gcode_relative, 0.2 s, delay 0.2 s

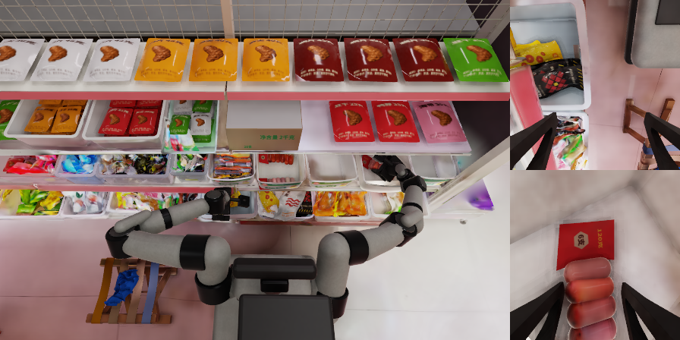R 534 -489 449, 56 32 -76, 75 -59 30, 56. L 309 186 474, 1 0 -100, -100 0 -1, 89. Camera -106 33 1592, 47 2 -88, 2 -100 -1

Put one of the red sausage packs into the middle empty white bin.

T1 G91 G1 X-5.0 Y-0.1 Z18.8 A-3.6 B-1.8 C1.1 S58.0
